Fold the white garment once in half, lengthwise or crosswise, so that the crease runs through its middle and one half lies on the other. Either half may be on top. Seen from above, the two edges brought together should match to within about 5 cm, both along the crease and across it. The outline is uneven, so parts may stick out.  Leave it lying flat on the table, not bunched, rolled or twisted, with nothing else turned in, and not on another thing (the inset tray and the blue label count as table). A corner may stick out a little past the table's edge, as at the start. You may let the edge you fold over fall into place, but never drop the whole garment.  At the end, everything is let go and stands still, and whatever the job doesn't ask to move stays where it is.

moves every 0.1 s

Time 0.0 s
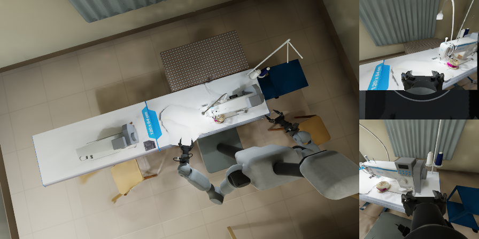C585 R705816298457558569585500553090e763747160 L522814241508557581599500490090e583791128

L498510489503503507460
L496519478505506513460
L497519479502503507460e513486482
L497517481503503508476e509483481
L498522476504507513488
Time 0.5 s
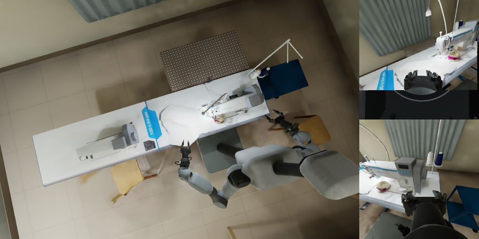C585 R705816298457558569585500553090e763747160 L520818235506552585597519482040e589788123

L497528472505507513500
L496527473505506514500
L496527474505506514500e511491490
L496525476505506514500e506490490
L498526477505507514500
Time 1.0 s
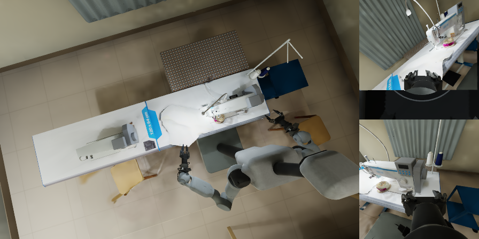C585 R705816298457558569585500553090e763747160 L518831222504543590582550472037e596785120

L498525479505507514500
L497524481505506514500
L488512493503502511500
L489504499501499504500e473464471
L496498502e473463470
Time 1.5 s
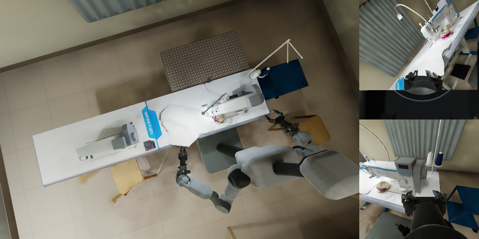C585 R705816298457558569585500553090e763747160 L514836218502537593570566472037e594782117

L508509493496503499500
L503505497
L501502498
L501502498
L500501498
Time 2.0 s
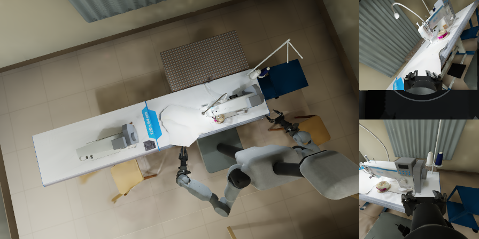C585 R705816298457558569585500553090e763747160 L516838217503539592570565470037e591777114

hold
Le502502502
Le503504502
Le503504502
L502508498501502506500
L501508498503503507500
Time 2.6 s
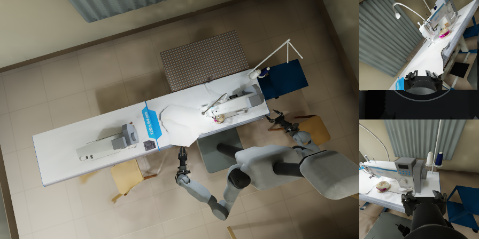C585 R705816298457558569585500553090e763747160 L512836218500537593567569472037e583769111

L510520490504509511500e364374502
L517530484505512514500e388415520
L518533480507514518500e421457526
L517533478509515521500e450491525
L514531479509515522500e472514522
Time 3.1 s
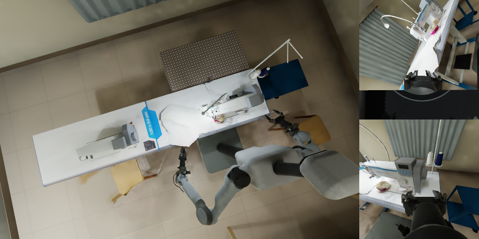C585 R705816298457558569585500553090e763747160 L515846215506530595544585471037e554749112

L509527484509514521500e485527520
L501523491508510518500
L497519495507507515500
L496515497506505512500e488519518
L497513498504504510500e486512517
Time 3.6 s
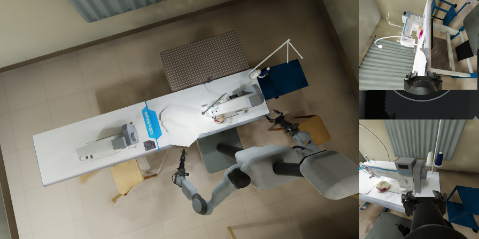C585 R705816298457558569585500553090e763747160 L517855210514520597513597478037e550760120

L499508500501504506500
L499506501502502505500
L498505501503503506500
L499505501503502505500
L498505501503501505500
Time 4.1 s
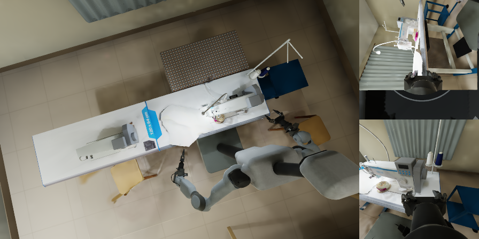C585 R705816298457558569585500553090e763747160 L517859209518519597503598481037e548764124

L499505501503502504500e496508508
L499504501502502504500e496507509
L498504502502502505500
L499502503502501503500
L499501503
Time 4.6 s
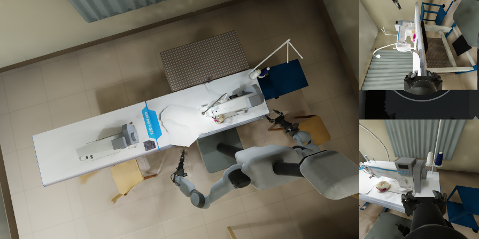C585 R705816298457558569585500553090e763747160 L517861208519517597497598483037e547767127

L500499503
L500499503
L500499503
L500499503
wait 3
L506499512
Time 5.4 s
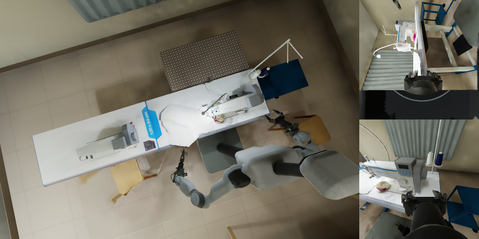C585 R705816298457558569585500553090e763747160 L517861210519517597496599483037e547768127

L511498521
L514495521500501500500
L510498510
L506498508
L503500509
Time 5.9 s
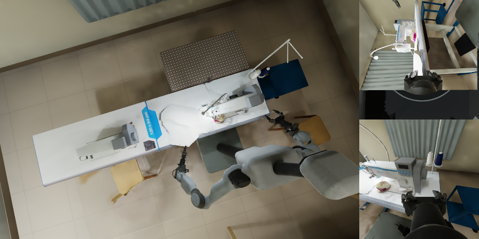C585 R705816298457558569585500553090e763747160 L521860218520517597496599483037e548767126

L503499509
L502499508
L501498507
L500499507
L500499505
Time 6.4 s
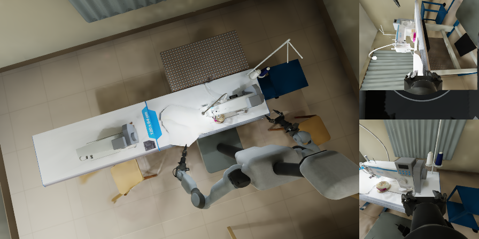C585 R705816298457558569585500553090e763747160 L522860221520518596496598483037e548767126

L500498505
L500499505
L501499506
L500499505
L500498503
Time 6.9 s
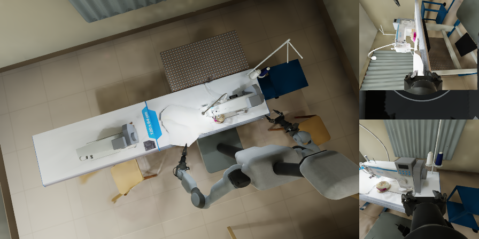C585 R705816298457558569585500553090e763747160 L523860223520517596496598483037e548767126

L500499502
hold
hold
hold
L499499500500500500464
L500499500500500500464
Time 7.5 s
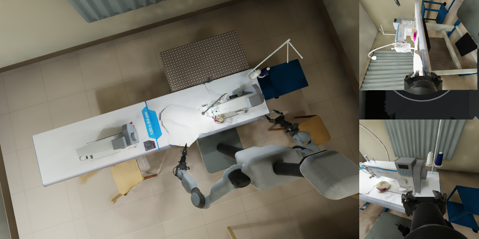C585 R705816298457558569585500553090e763747160 L523859224520517597496599484018e547766126

L500498500500500500476
L501501497499501500490
L500486497491501501491
L498471498482500502491
L500458505480501503491
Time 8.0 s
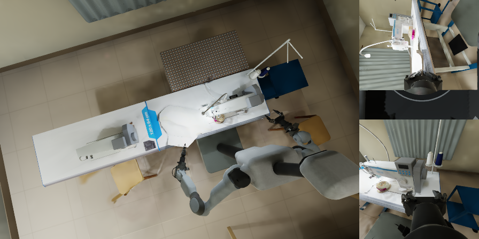C585 R705816298457558569585500553090e763747160 L519853224517534593494594467010e543751121

L504453512482502501491
L502452520482503501491
L500452524482503502491
L498453531482502502491
L496456534482501502491
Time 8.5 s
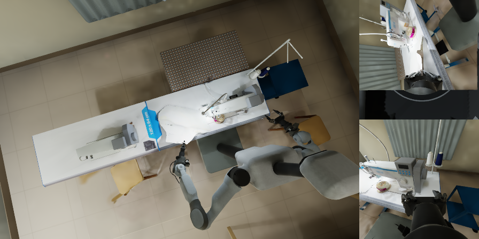C585 R705816298457558569585500553090e763747160 L516832233516566573492575434010e539725120

L496461539483502503491
L497466542483503503491e477507522
L498475540484502502491e473514529
L497477542488501502491
L497483535490501502491
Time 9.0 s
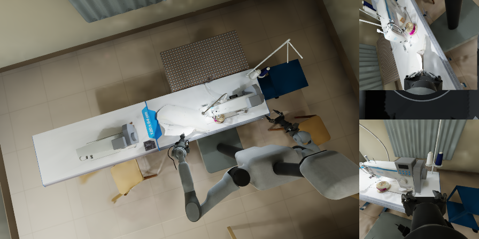C585 R705816298457558569585500553090e763747160 L515820250515586549489551414010e528727133

L496488534489501502491
L495491536487500503491
L497491535490501502491
L498495535489500502491
L498500536486499502491
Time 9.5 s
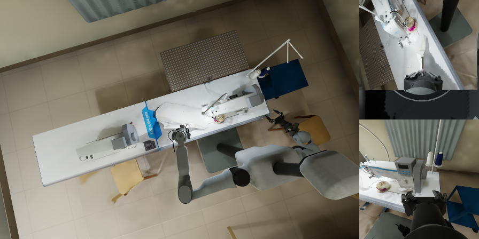C585 R705816298457558569585500553090e763747160 L513818265512596526487527405010e515728159

L501499534490501501491
L500504531489500501491
L500509532486499502491
L503508530489500502491
L501513525488499502491e504492561
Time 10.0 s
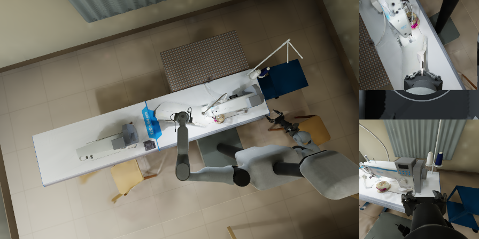C585 R705816298457558569585500553090e763747160 L515821280509599504486505401010e511728190

L500517525486499502491e509491568
L499514523487500502491
L496515515494499501491
L496518509
L499518504e504497514
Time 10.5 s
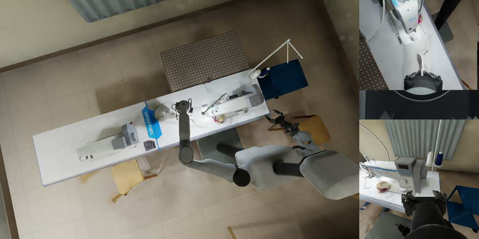C585 R705816298457558569585500553090e763747160 L516828289508599491486493401010e515727211

L501515503e505494514
L499506503
L498504504
L499505504
L501506504
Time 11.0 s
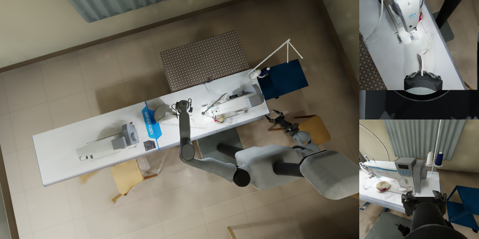C585 R705816298457558569585500553090e763747160 L515831290507599491486492401010e516725214

L502508502e503496508
L502509501e503495508
L499505502
L500505502
L500505501
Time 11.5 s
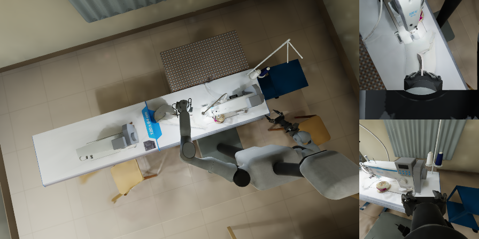C585 R705816298457558569585500553090e763747160 L515834291507599491486492401010e517724217

L501504500
L501504499
L501504499
L501504499
L501504499
L501503499
L501503499
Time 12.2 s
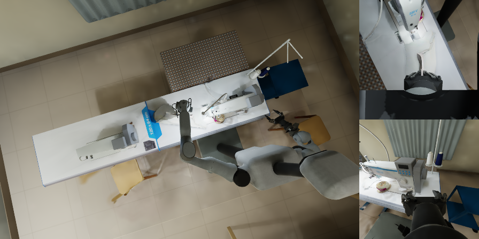C585 R705816298457558569585500553090e763747160 L516834291507599491486492401010e517724217

L501502499
hold
hold
hold
hold
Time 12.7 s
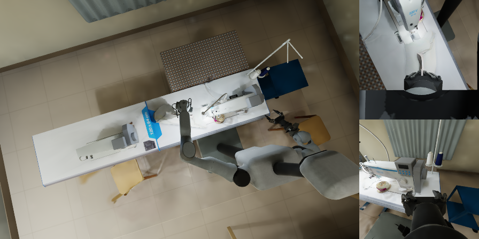C585 R705816298457558569585500553090e763747160 L516834291507599491486492401010e517725217

L502499512502500500531
L503497525505500499531
L504498536509500499525
L502501540511499499508
L502502529508500500500
